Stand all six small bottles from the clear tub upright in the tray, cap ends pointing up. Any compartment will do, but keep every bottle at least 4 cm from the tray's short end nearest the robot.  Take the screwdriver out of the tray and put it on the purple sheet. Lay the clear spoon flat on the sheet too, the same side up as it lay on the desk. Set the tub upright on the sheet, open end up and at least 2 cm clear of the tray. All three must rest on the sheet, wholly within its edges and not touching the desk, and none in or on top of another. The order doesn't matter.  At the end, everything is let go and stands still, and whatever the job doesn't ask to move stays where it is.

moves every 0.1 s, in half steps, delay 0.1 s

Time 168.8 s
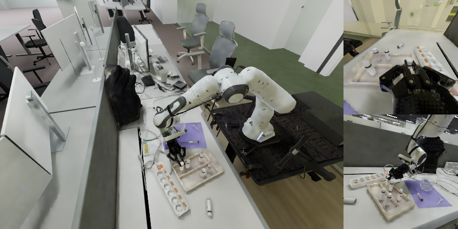C543 R518712365543538418412500453022e573600417

R487498503495492496490
R487498503495492496490
R489500504495492496490
R489502504495494496490e487530523
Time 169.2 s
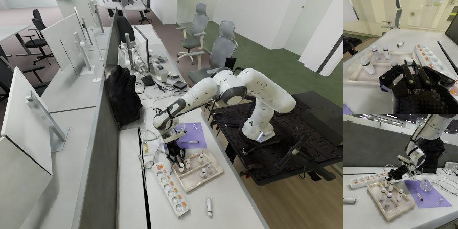C543 R518714364544538419412500453022e572603417

R489500504495494496490e488526521
R491496505495494496490
R489496507497492497490
R491496508498492499490
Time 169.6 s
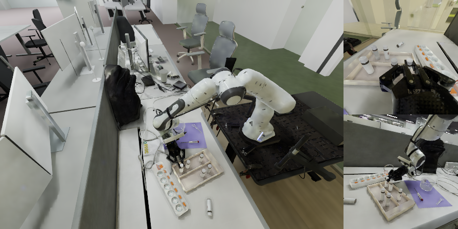C543 R517715364544536418412500453022e572604417

R491496508500492497490
R491496508500492497490
R491496508500492497490
R489496507
